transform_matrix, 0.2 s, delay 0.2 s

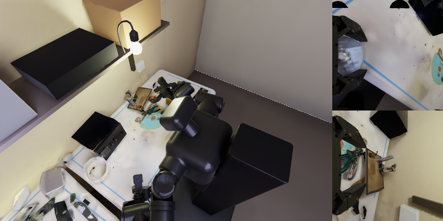R 476 -329 147, 77 24 -59, 28 -96 -3, 108. L 162 208 4, 29 -39 -87, -78 -62 2, 89. Camera -88 354 1123, 32 -51 -80, -85 -52 0
right matrix: 0.576 0.276 0.770 0.476 0.142 -0.961 0.238 -0.329 0.805 -0.027 -0.592 0.147; gripper: 0.108
left matrix: 0.552 -0.782 0.291 0.162 -0.678 -0.624 -0.390 0.208 0.486 0.018 -0.874 0.004; gripper: 0.089

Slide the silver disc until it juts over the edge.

left matrix: 0.638 -0.697 0.328 0.163 -0.541 -0.708 -0.453 0.208 0.548 0.112 -0.829 0.029; gripper: 0.087
